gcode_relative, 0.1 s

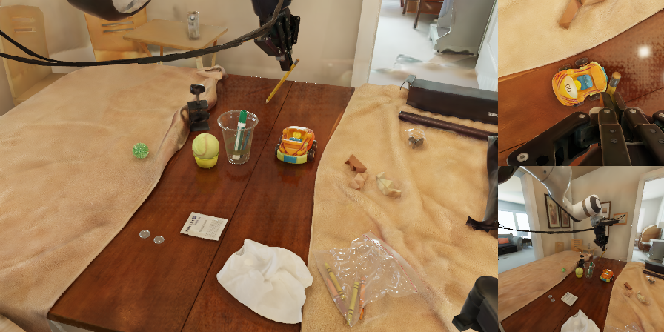R 740 -80 254, 9 -28 -96, -98 14 -13, 6. Camera -34 -444 595, 70 41 -58, 51 -86 0

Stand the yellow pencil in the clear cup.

G91 G1 X-3.4 Y10.2 Z3.9 A-3.6 B1.1 C1.4 S0.1
